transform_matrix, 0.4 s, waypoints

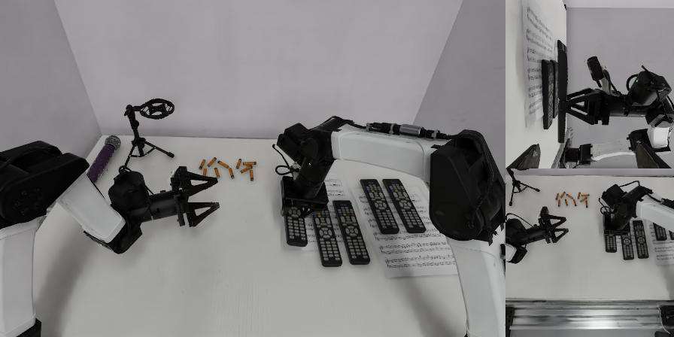R 342 -99 85, 8 17 -98, -3 99 17, 48. L 347 99 138, 34 -94 -1, 1 -1 100, 78. Camera -176 7 670, 76 0 -65, 1 -100 2
right matrix: -0.997 -0.029 0.075 0.342 -0.016 0.986 0.168 -0.099 -0.079 0.166 -0.983 0.085; gripper: 0.048
left matrix: 0.940 0.012 0.341 0.347 0.342 -0.009 -0.940 0.099 -0.008 1.000 -0.013 0.138; gripper: 0.078

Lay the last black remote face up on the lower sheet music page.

right matrix: -0.997 -0.031 0.070 0.336 -0.030 0.999 0.019 -0.116 -0.070 0.016 -0.997 0.063; gripper: 0.036
left matrix: 0.937 0.018 0.349 0.347 0.349 -0.014 -0.937 0.099 -0.012 1.000 -0.019 0.138
